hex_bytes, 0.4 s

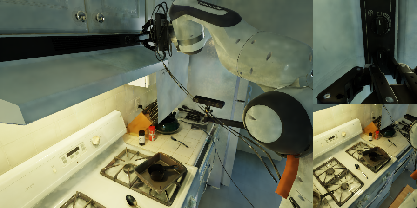R -80 31 846, -87 17 47, -12 -98 14, 23. Camera 763, 0 39 92, 100 0 0

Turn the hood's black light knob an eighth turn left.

8028068007FC7FE7EDBF7
